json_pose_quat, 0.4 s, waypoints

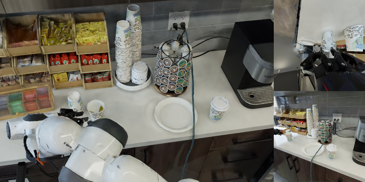R 606 237 117, 34 -81 -47, 91 41 -5, 41. Camera -189 200 1138, 64 -18 -74, -27 -96 0
{"arm": {"position": [0.606, 0.237, 0.117], "rotation": [0.420, 0.458, 0.726, -0.296], "gripper": 0.041}}

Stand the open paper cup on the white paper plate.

{"arm": {"position": [0.625, 0.234, 0.082], "rotation": [0.453, 0.445, 0.718, -0.285], "gripper": 0.088}}
